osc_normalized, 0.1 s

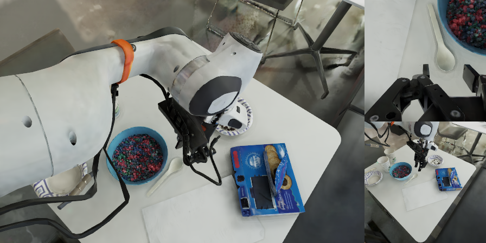R 649 -62 87, -43 5 -90, 30 95 -9, 52. Camera 481 -197 702, 35 30 -89, 65 -76 0

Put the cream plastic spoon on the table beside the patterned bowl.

[0.003, -0.002, -0.012, 0.002, -0.001, 0.003, -0.18]
